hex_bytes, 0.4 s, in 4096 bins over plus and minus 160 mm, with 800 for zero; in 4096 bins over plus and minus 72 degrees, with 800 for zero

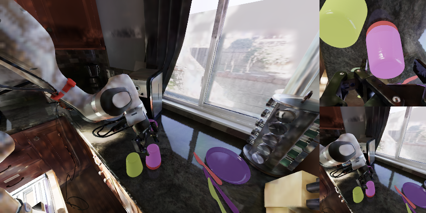R -32 410 347, 36 91 -18, 49 -2 87, 81. Camera 504, 0 48 88, 100 0 0

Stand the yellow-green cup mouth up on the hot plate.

9516D36F27AA64B7AF149
